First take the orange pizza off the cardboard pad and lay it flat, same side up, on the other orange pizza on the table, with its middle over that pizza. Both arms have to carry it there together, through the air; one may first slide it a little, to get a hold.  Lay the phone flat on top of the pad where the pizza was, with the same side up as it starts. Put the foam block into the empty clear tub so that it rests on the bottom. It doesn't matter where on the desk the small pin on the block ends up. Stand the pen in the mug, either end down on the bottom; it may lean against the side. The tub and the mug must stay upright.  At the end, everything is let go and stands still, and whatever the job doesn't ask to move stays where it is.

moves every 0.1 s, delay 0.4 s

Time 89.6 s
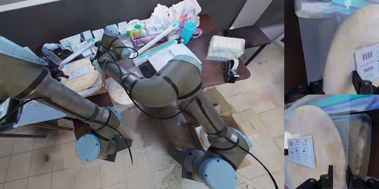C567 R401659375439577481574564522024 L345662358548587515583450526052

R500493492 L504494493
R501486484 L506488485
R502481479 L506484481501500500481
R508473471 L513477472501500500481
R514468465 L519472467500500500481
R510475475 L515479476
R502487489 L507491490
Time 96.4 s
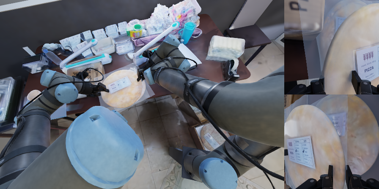C567 R483658345440577479573564524024 L427660325546587516582451529049

R499514504 L506514505
R499512504 L505513505
R499510504 L506512504501499499500
R499509503 L505511504
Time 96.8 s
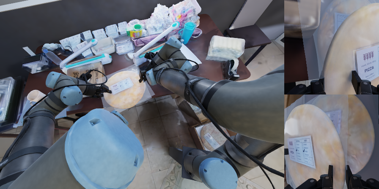C567 R486661344440577478573564525024 L430664325546587516582451529049

R498508503 L505509504
R498505502 L504506503
R497504502 L504505503
R496504503 L503505503
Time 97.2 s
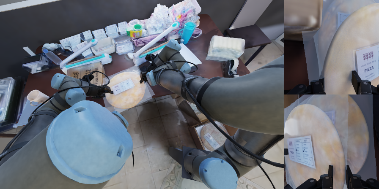C567 R487666346440577478573564525024 L431669326546587516582451529049

R496505504 L502506504
R496504503 L502506503
R496503503 L503505503
R496503502 L503504503
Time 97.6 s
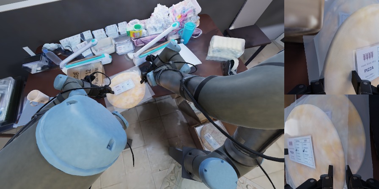C567 R487669347440577478573564525024 L431671327546587517582451529049

R496502503 L503504503
R496502502 L503504502
R496502502 L503503502
R496501502 L503502502
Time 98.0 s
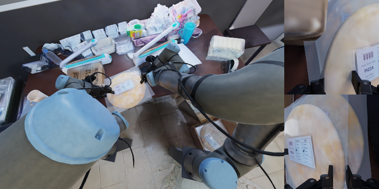C567 R487671348440577478573564525024 L431674328546587517582451529049

R496501502 L503502502
R496500501 L503502502
R496500501 L503502502
R497500501 L503502502
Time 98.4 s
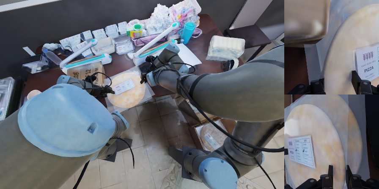C567 R487673349440577478573564525024 L431675329546587517582451529049

R497501501 L503502502
R497501501 L503502502
R496500501 L503502502
R496500502 L503502502
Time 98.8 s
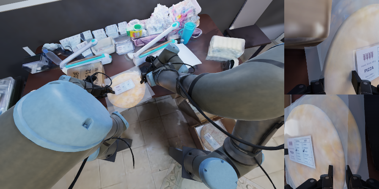C567 R487674349440577478573564525024 L431676329546587517582451529049

R496500502 L503502502
R496501501 L503502501
R496500501 L503501501
R496499501 L503500501
